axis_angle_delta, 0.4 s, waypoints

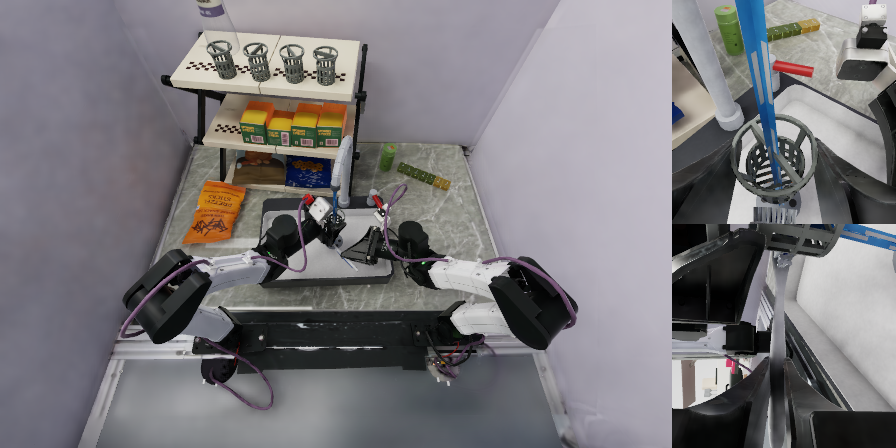R 202 -21 137, 35 91 -22, 20 -31 -93, 12. L 297 4 175, 63 -77 -4, -77 -63 -2, 58. Camera -131 33 864, 51 -3 -86, -3 -100 2

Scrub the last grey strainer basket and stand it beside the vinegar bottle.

right position: 0.3 -0.1 0.4; rotation: 0.24 -0.97 0.00 1.3; gripper: 0.0
left position: 0.0 -0.1 0.4; rotation: -0.84 -0.51 0.17 0.5; gripper: 1.6
